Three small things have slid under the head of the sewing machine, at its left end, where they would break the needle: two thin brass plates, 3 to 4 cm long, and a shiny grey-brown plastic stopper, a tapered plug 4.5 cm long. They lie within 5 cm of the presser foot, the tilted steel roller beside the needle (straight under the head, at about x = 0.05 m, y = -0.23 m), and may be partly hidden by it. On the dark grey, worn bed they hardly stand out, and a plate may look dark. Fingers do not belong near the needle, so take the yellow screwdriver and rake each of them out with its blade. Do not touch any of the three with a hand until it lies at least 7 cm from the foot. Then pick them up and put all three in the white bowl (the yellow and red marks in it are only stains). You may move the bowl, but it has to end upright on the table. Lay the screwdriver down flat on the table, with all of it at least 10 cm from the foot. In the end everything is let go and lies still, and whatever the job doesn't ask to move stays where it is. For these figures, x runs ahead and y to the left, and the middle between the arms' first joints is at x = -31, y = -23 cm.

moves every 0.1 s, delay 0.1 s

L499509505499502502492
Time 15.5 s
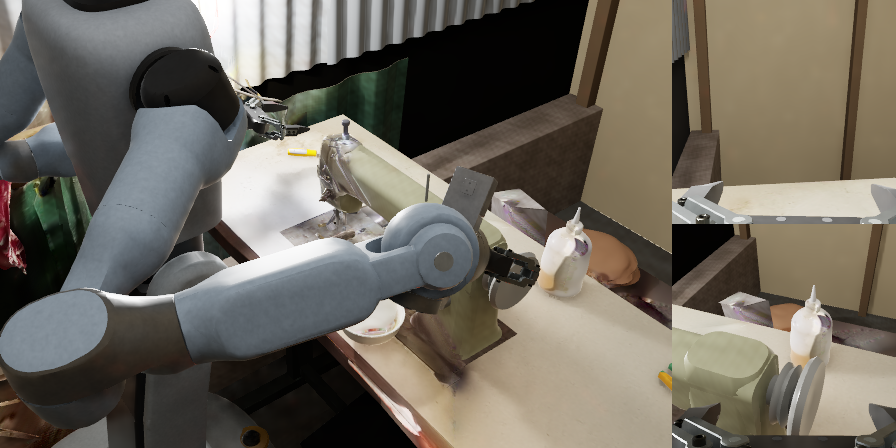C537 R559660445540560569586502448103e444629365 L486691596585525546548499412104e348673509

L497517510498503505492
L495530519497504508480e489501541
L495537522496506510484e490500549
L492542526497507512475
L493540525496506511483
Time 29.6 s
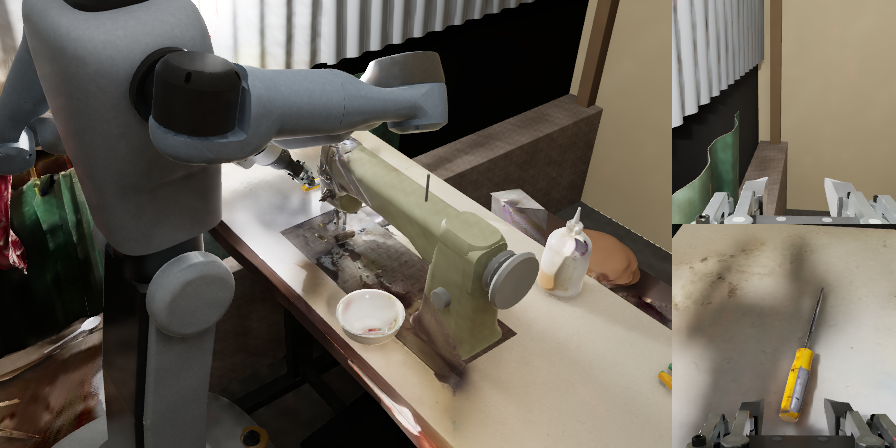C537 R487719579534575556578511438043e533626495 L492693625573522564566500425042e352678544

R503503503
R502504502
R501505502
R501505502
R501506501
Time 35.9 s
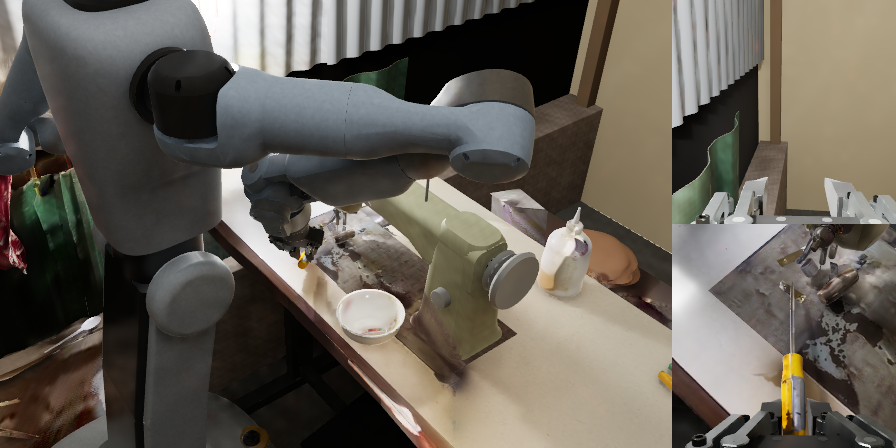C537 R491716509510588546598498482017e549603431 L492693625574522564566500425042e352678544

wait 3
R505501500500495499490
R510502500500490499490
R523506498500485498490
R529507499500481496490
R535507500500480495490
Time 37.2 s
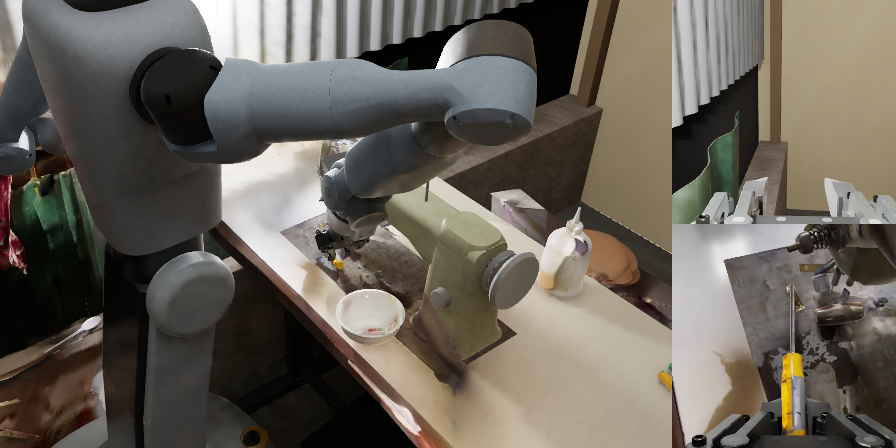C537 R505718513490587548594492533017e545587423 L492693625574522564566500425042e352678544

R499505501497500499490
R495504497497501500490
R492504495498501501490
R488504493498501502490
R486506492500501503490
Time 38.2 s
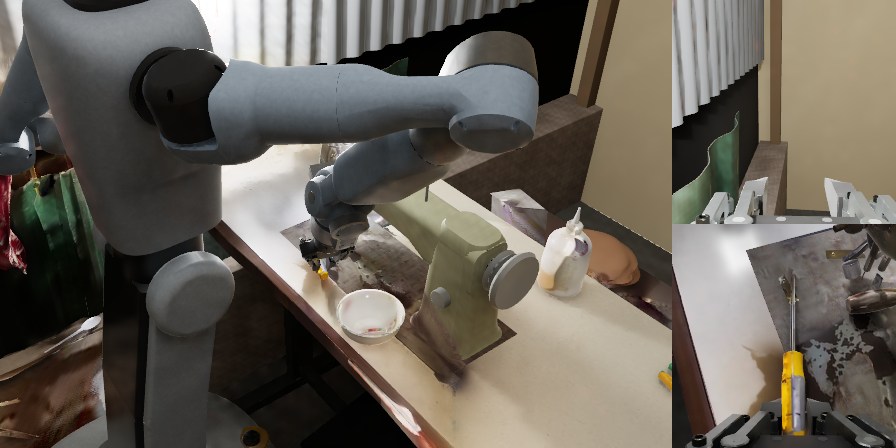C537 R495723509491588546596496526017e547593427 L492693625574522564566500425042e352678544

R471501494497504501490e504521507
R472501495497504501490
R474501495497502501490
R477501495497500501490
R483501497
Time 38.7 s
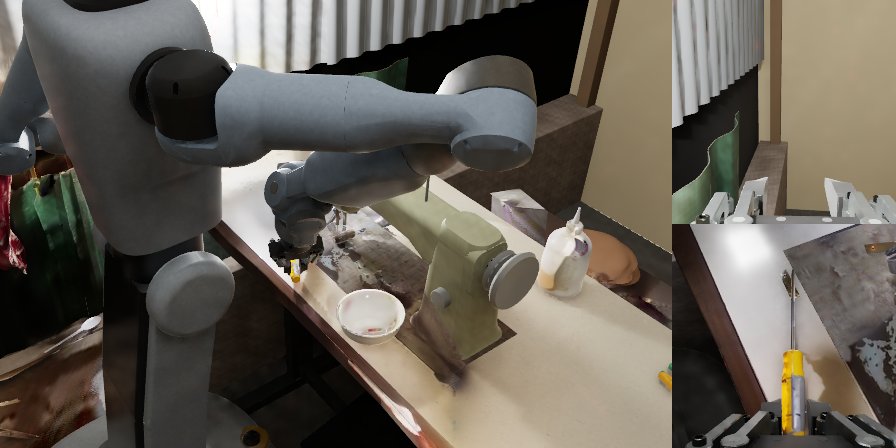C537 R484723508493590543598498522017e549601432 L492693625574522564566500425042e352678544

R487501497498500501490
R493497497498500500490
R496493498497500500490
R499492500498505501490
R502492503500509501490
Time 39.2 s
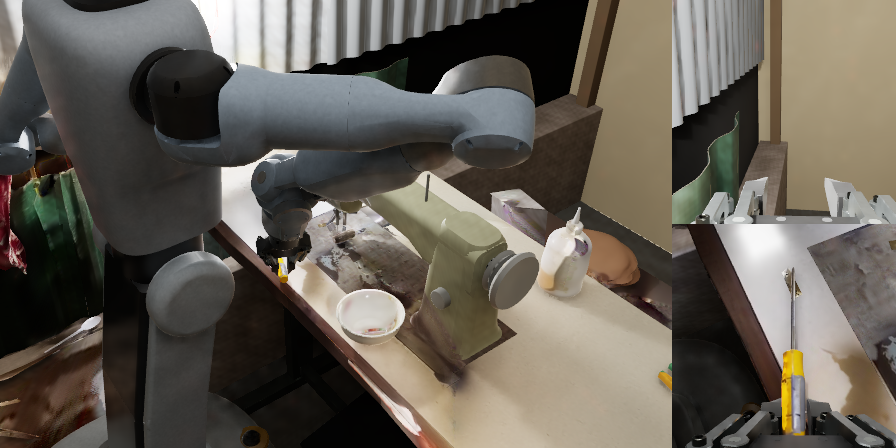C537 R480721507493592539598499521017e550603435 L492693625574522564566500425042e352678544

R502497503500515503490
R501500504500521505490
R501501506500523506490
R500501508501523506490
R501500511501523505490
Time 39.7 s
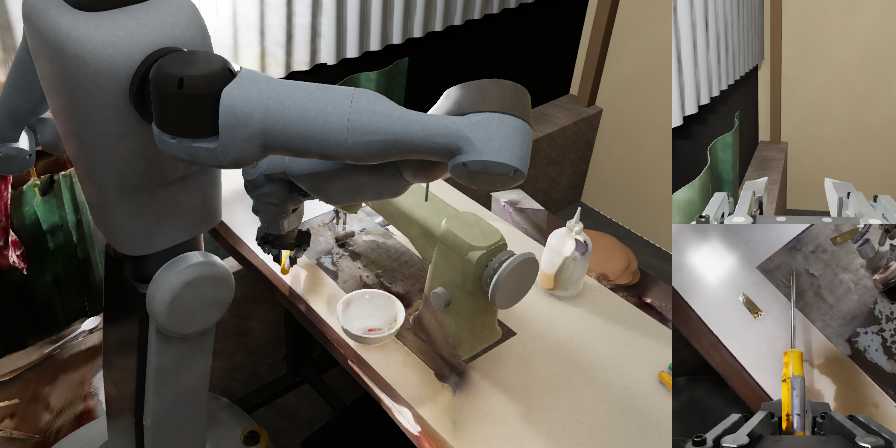C537 R482719511501591542598506483017e550610435 L492693625574522564566500425042e352678544

R501501511500522505490e502515522
R501501511500517504490e503505525
R503501509500512502490
R503500505500507501490
Re501498505
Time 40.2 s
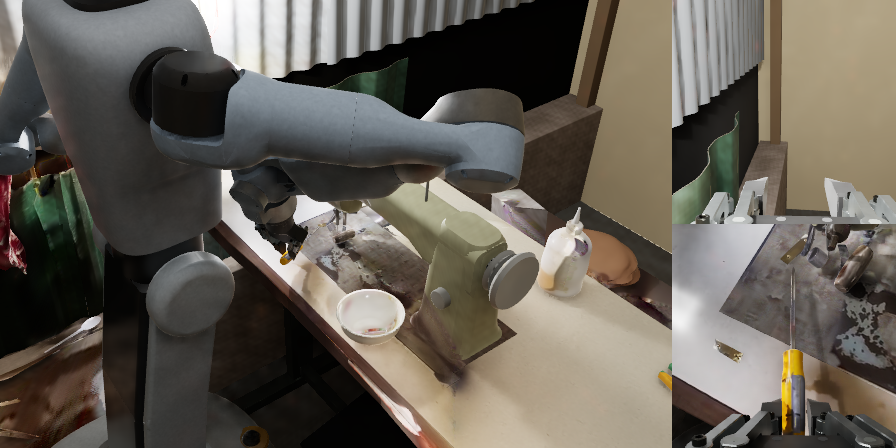C537 R483719516507591541590512457017e550615442 L492693625574522564566500425042e352678544

R500502498e501496504
R501502498
R501502498
R501501498
R500501498
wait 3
R503505504501501500490
R506510508501502500490
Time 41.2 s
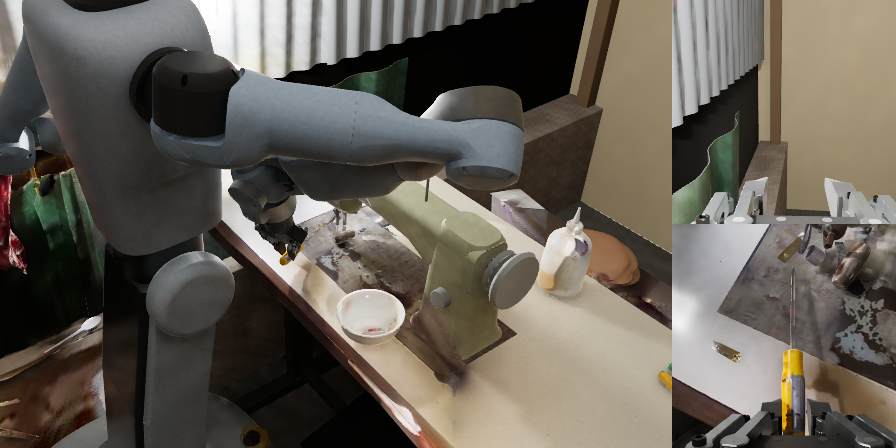C537 R483720516507591541589513456017e550614444 L492693625574522564566500425042e352678544

R508509509e501493518
R507504509e502486519
R510501510499501499490
R510502509
R508502510499499500490
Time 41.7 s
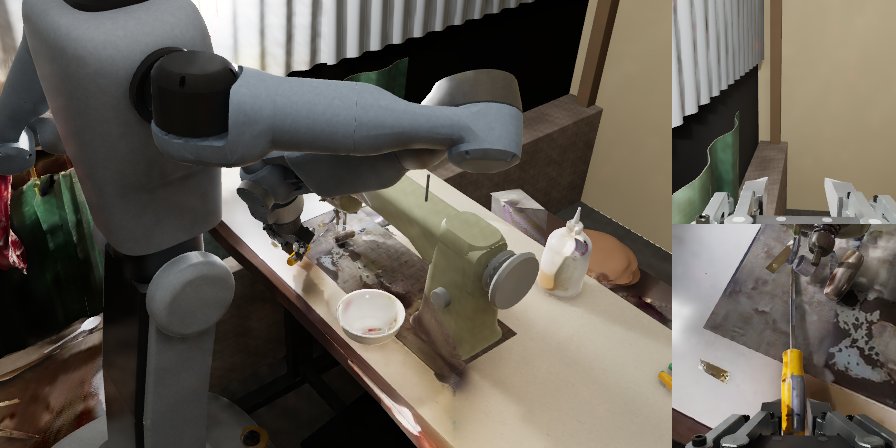C537 R486722519508591540588512454017e550612449 L492693625574522564566500425042e352678544

R506502509499497500490e501487510
R505502510499495499490e500486516
R504503509499494498490
R503503508498493497490
R503502507497492496490
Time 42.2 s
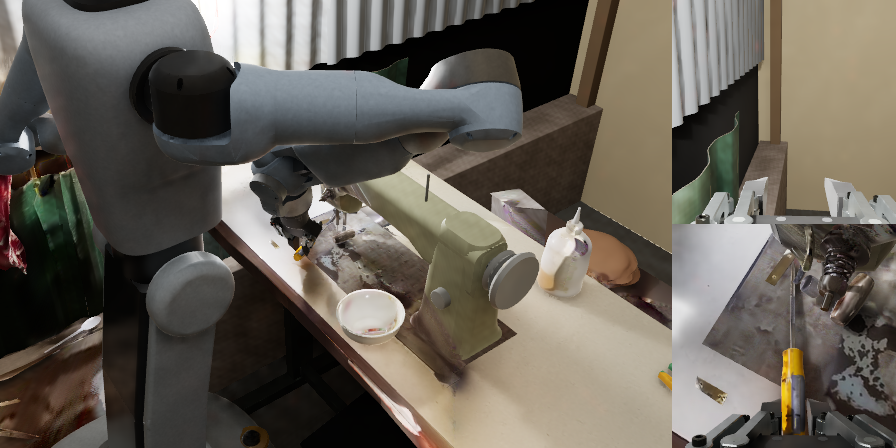C537 R489724524506592538592509462017e550607456 L492693625574522564566500425042e352678544

R500500510497491496490
R498500512496491495490
R496499511496490495490
R494499510497490495490
R493499508497490495490
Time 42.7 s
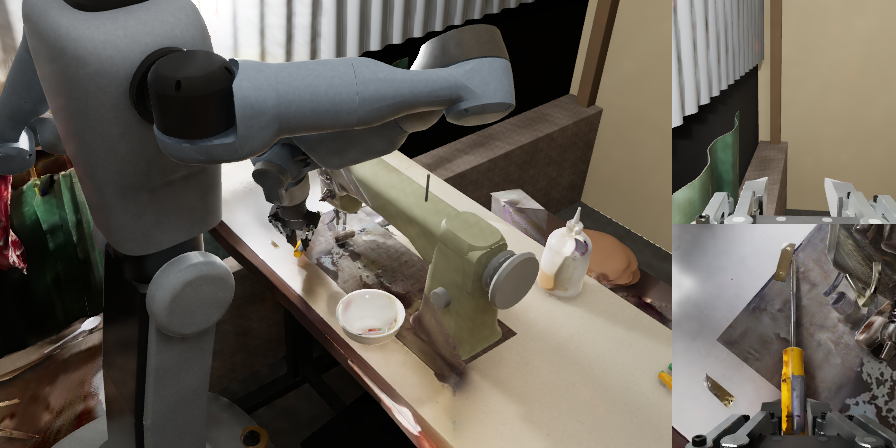C537 R487724528508594533597499478017e548604466 L492693625574522564566500425042e352678544

R492500507496490495490
R493499507497490496490
R493499507498490498490
R494499505498491500490
R494499505499492500490
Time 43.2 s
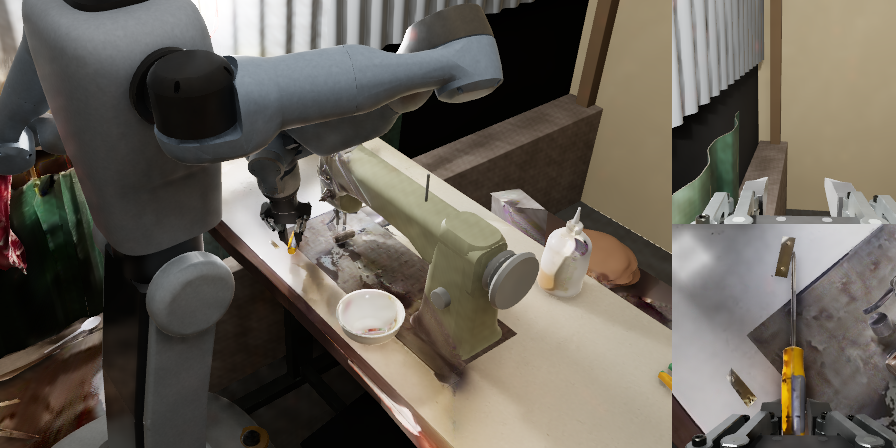C537 R483724530508595529600494494017e546602475 L492693625574522564566500425042e352678544

R496499505499494500490e500504499
R496500504499495500490e501507498
R499493502499498500490
R502486498498499500490
R508486483499501501490
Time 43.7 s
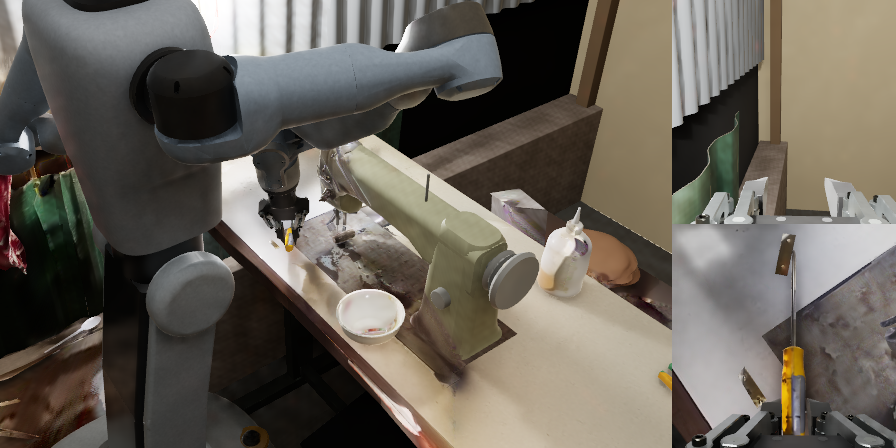C537 R482723530506596526600493502017e546601473 L492693625574522564566500425042e352678544

R512490469501502502490
R514493453500503503490e510492439
R515492448500504504490e506490428
R512494458500510505490
R508496471501515505490
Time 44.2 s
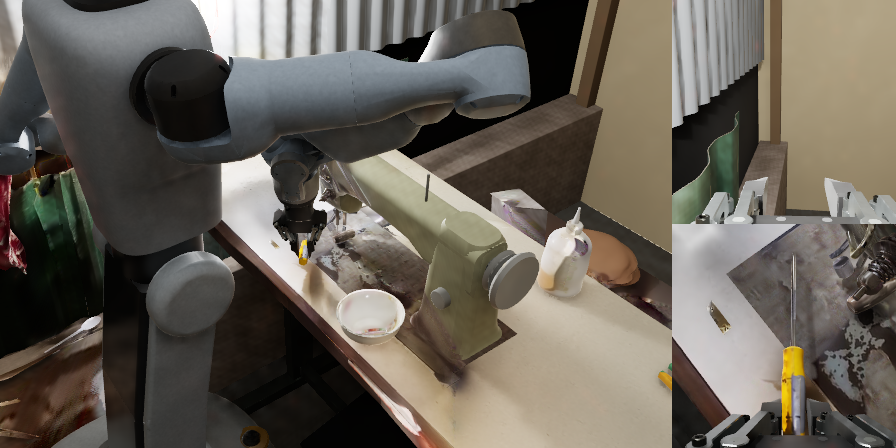C537 R490718512503596526600498495017e550595450 L492693625574522564566500425042e352678544

R502498487502519505490
R499499496502522505490
R497499504502521505490
R498499507502521505490
R499499507502516504490
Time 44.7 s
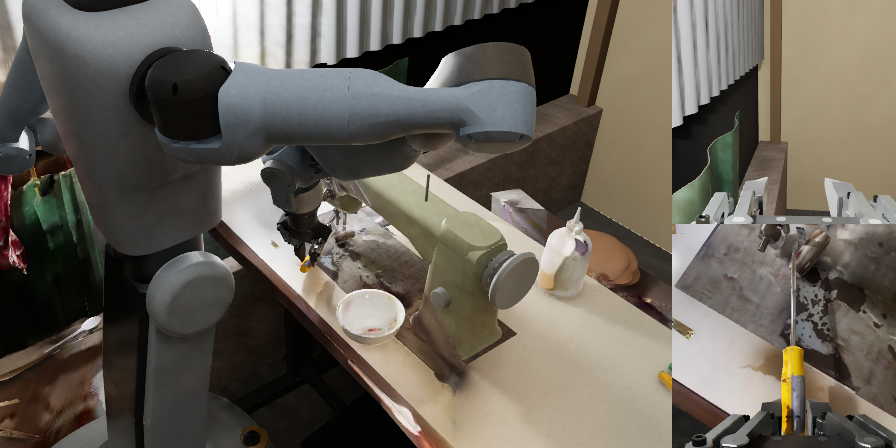C537 R492717509505596528589508456017e550599437 L492693625574522564566500425042e352678544

R501499506502512502490
R501499504501506501490
hold
hold
hold
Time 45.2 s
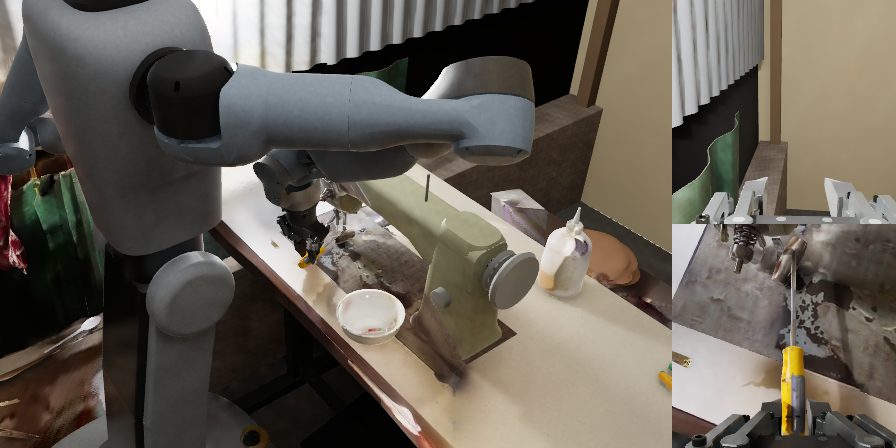C537 R492717510506596529584511447017e550604439 L492693625574522564566500425042e352678544

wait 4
R497501506501505501490
R494502512501510501490
R490503521501515502490
R487503528502519503490
R489503529503518503490
R491503525502516503490e497514536
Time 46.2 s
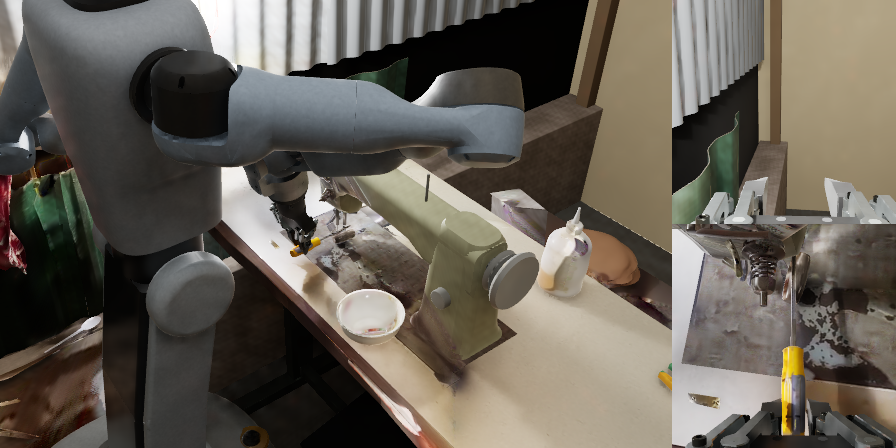C537 R488718519510595530568516428017e550611449 L492693625574522564566500425042e352678544

R496505515501510501490e498504527
R499507509501503500490
R503508500
R504509493
R506506489500502500490e501494495
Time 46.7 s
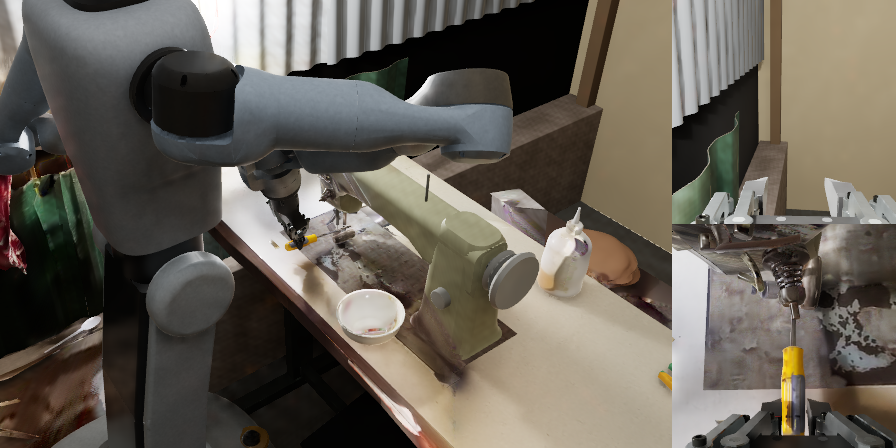C537 R486720525511595530558519421017e549615457 L492693625574522564566500425042e352678544

R507504486e502492491
R509501485501502500490
R510501484502503501490
R509500483502504501490
R509500484501504501490
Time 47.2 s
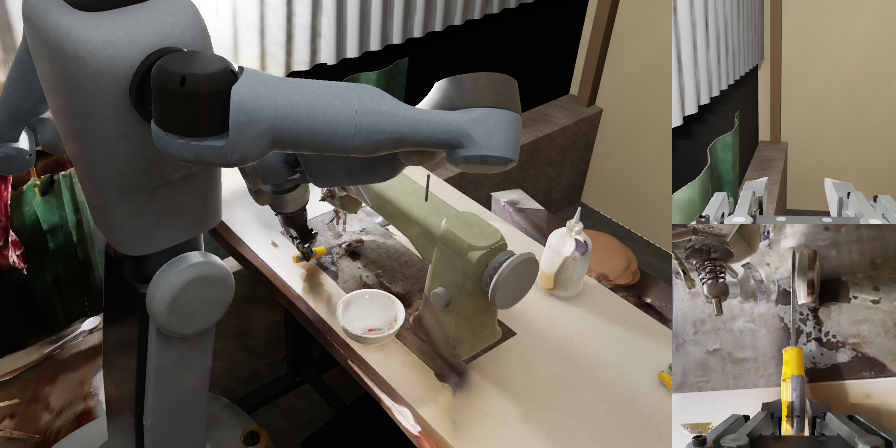C537 R491722517511594532553521418017e550613447 L492693625574522564566500425042e352678544

R508500484501503501490
R510500484502503501490
R508500485502503501490
R508499487
R506499490
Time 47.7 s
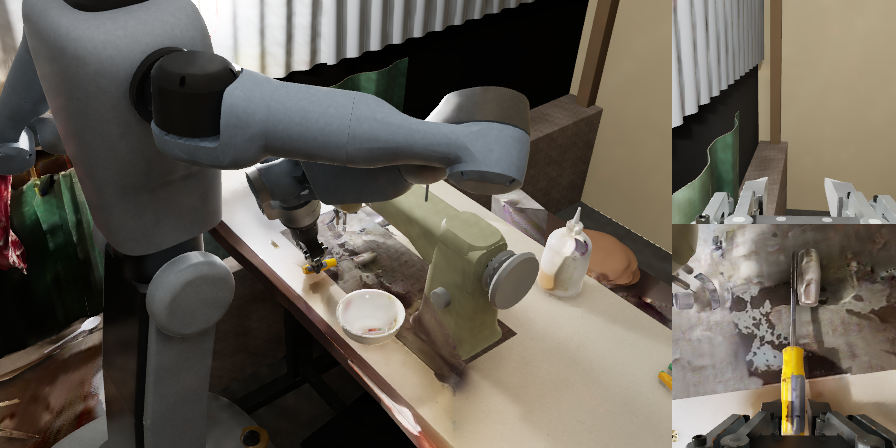C537 R496723510511594533548524416017e549610434 L492693625574522564566500425042e352678544

R506499491
R502494493499496499490
R499489495498492498490
R499487497497490498490
R500488496497490498490e500481502
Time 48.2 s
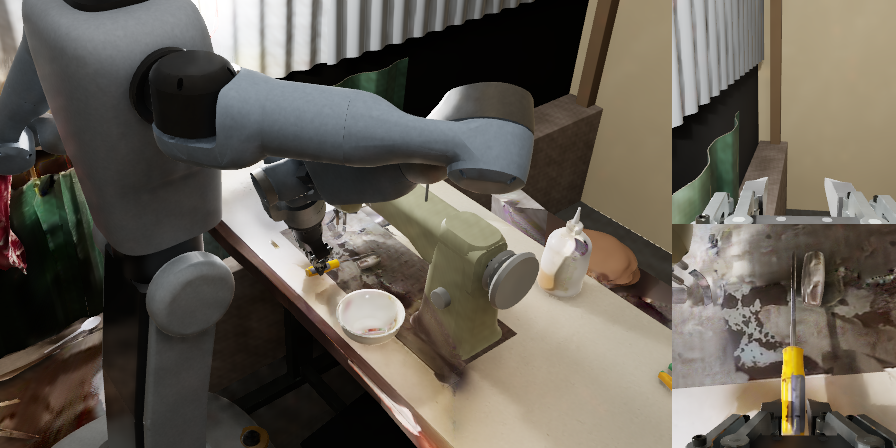C537 R497720507510594532555522419017e549607430 L492693625574522564566500425042e352678544

R502493498499495498490
R500497499
hold
hold
hold
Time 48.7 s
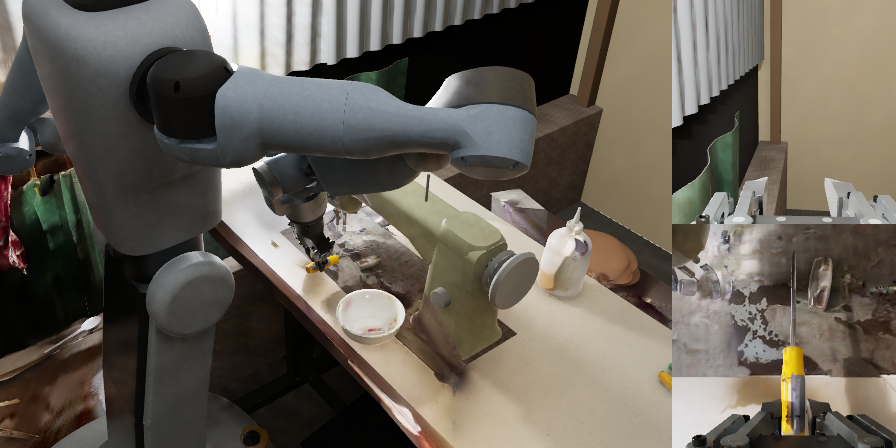C537 R497718506509594532560520423017e549602430 L492693625574522564566500425042e352678544

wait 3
R500500499500494499490
R501501497500489498490
R502502495500484497490
R502502494501479497490
R503503493501478496490
R505503492500478496490
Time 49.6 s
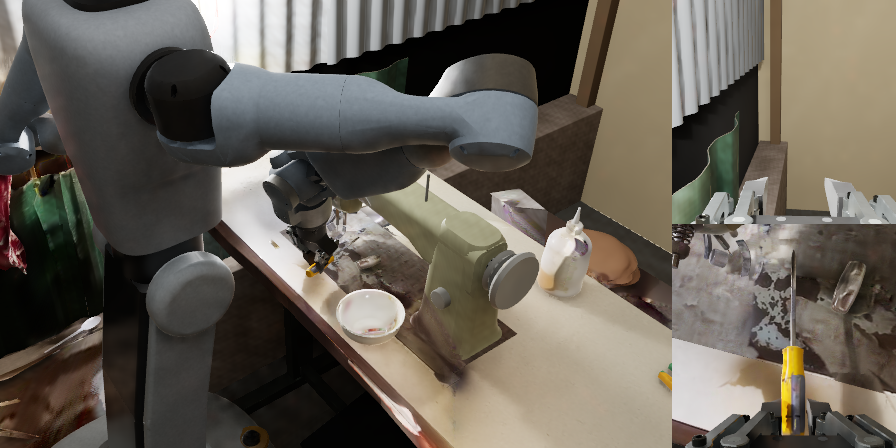C537 R497718504504593535583517447017e547596426 L492693625574522564566500425042e352678544

R503503492500477496490
R505503493501478495490e494488487
R504503492501478496490e495490488
R504503493500478497490
R505503493500477496490
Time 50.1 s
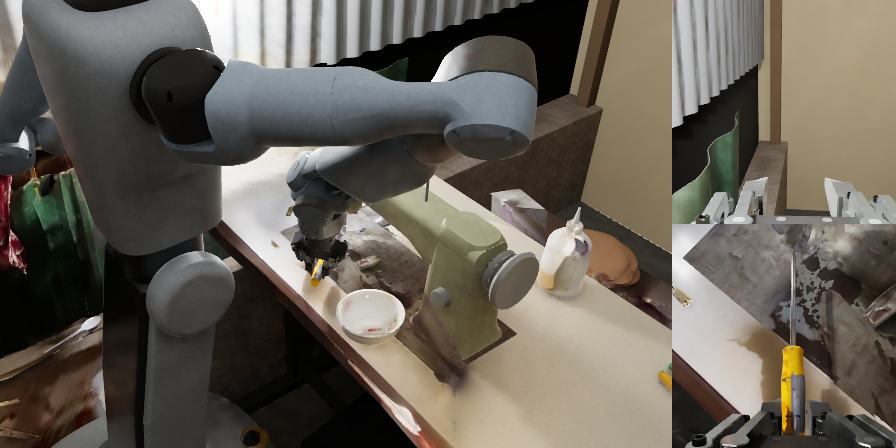C537 R496719501495593537598512484017e545590422 L492693625574522564566500425042e352678544

R505503493501477495490
R505504492501477495490
R504504492500477496490
R505504492500477496490e499490506
R505504493500477495490e499491507
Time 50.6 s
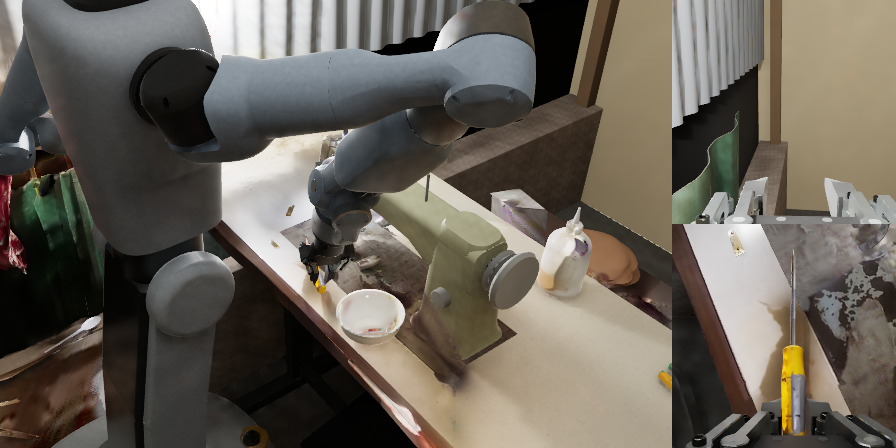C537 R497720498485593534594503534017e545582426 L492693625574522564566500425042e352678544

R504504495500481496490
R503503496500482497490
R503505496500489498490
R504507496500495499490
R501510497
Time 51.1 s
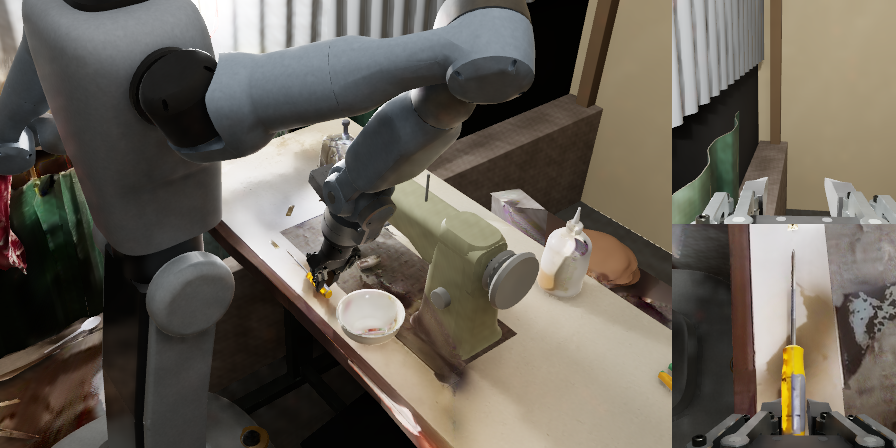C537 R498722496481593531582498557017e545579431 L492693625574522564566500425042e352678544

R501513497
R500509499500500500518
R501503501500500500518
R500500501500500500516
R501500501500501500505
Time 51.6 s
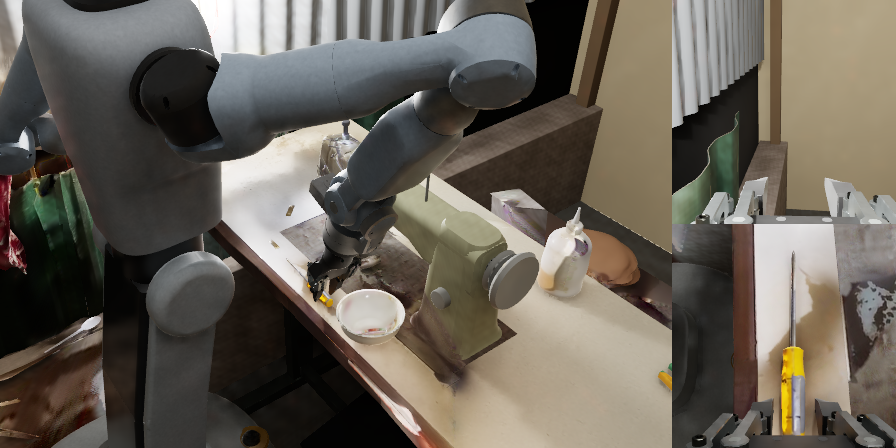C537 R498726495481593530582498557034e546580432 L492693625574522564566500425042e352678544

hold
hold
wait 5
R500489500
R500478500
R491477512500501500500
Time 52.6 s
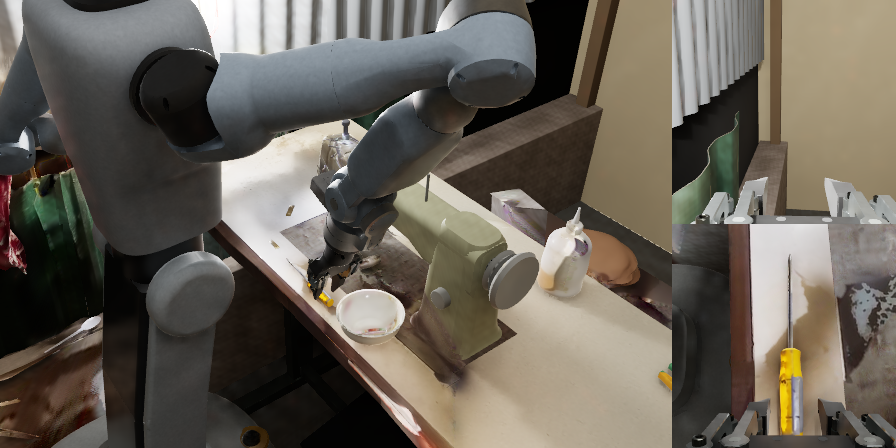C537 R499723496481594530583498556034e546580432 L492693625574522564566500425042e352678544

R483482522500503500500
R474491535500504500500e510516524
R469500540500506500500e514528539
R466503543500505501495
R466504541500505501495
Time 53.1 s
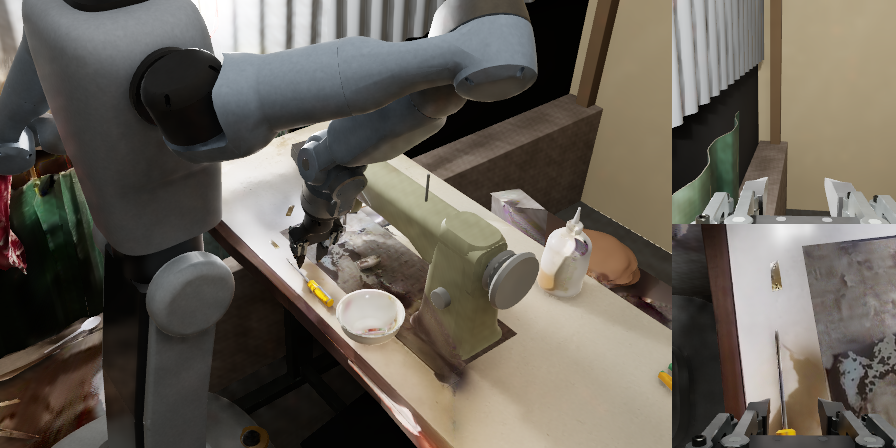C537 R487718512485594531588498547033e547585445 L492693625574522564566500425042e352678544

R470505543500506500495
R469505542500506500500e497523561
R475503536500504500500e494514553
R480503528500503500500
R491502516
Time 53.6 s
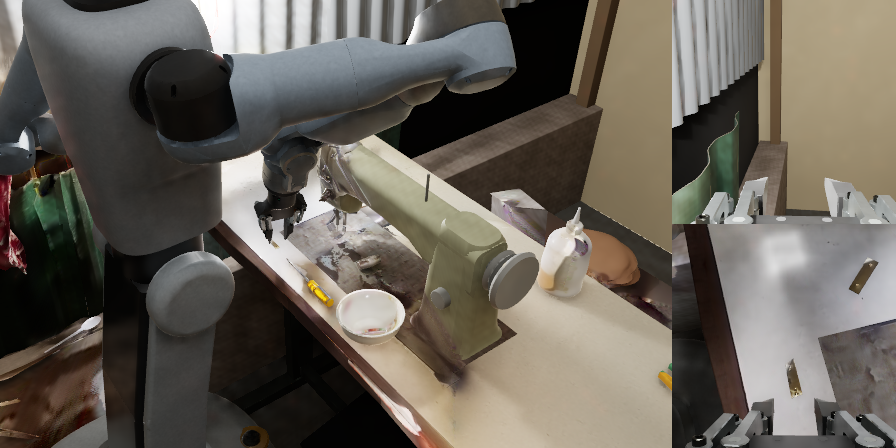C537 R475720531489594531593498537029e547595468 L492693625574522564566500425042e352678544

R496500505
hold
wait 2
R500506502
R500512503
R500513502
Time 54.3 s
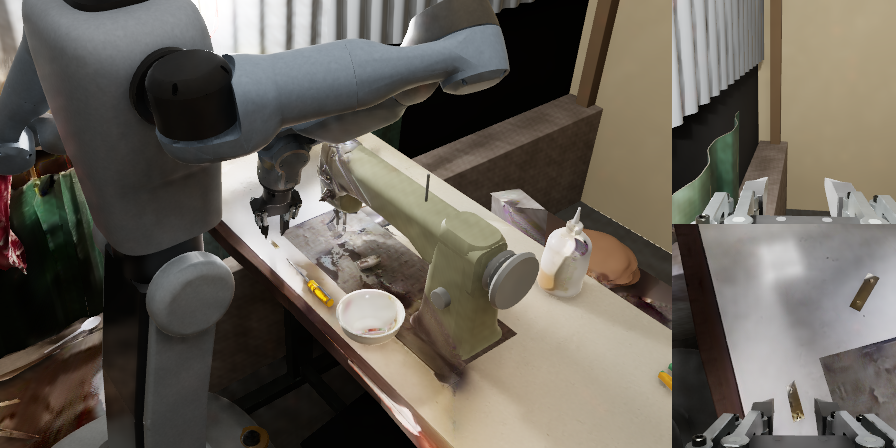C537 R474721533489594532593498537029e547597472 L492693625574522564566500425042e352678544

R500512501
R500509500e498501507
R499507499e498500506
R500506499
R500506500
